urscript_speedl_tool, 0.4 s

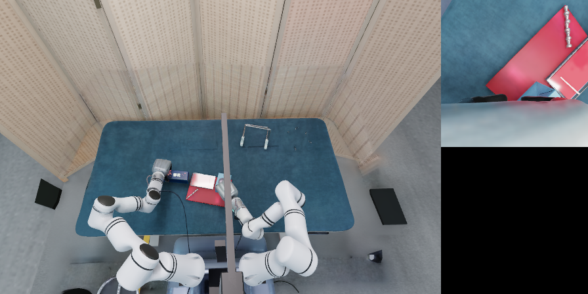R 24 1215 463, -24 97 0, -56 -14 81, 17, tips -13 98 108, -33 119 134, -34 87 88, -48 86 75, -63 84 62. L -264 1231 575, 27 96 -10, 10 7 99, 49, tips 10 97 119, 29 137 138, 35 91 91, 42 91 65, 60 93 55. Camera 1300, 1 85 52, 100 -1 0

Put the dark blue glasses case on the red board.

speedl(in_tool([-0.104, -0.072, -0.057, -0.16, 0.00, 0.14]), a=5) # right
rq_move(200) # right
set_thumb([0.000, 0.000, 0.000]) # right
set_index([0.000, 0.000, 0.000]) # right
set_middle([0.000, 0.000, 0.000]) # right
set_ring([0.000, 0.000, 0.000]) # right
set_little([0.000, 0.000, 0.000]) # right
speedl(in_tool([-0.110, -0.092, 0.007, 0.01, 0.01, 0.04]), a=5) # left
rq_move(255) # left
set_thumb([0.000, 0.000, 0.000]) # left
set_index([0.000, 0.000, 0.000]) # left
set_middle([0.000, 0.000, 0.000]) # left
set_ring([0.000, 0.000, 0.000]) # left
set_little([0.000, 0.000, 0.000]) # left
